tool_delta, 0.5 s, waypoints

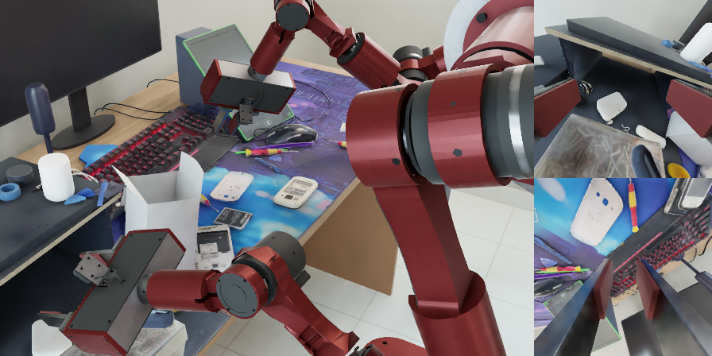R -81 571 1132, -44 86 27, -87 -32 -38, 24. L -259 570 651, -81 38 45, 36 -28 89, 92. Camera 716, 0 52 85, 100 0 0

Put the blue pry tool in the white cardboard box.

R501348566513486448501 L503500499
